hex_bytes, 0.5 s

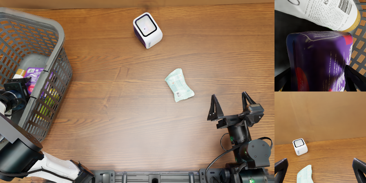R 269 694 227, -14 -3 99, 98 16 14, 101. L -431 825 312, 18 74 64, -11 -64 76, 74. Camera 907, -3 94 34, 100 3 0

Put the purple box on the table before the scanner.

80080080080080080001480C86C79B8027FC7FC77E
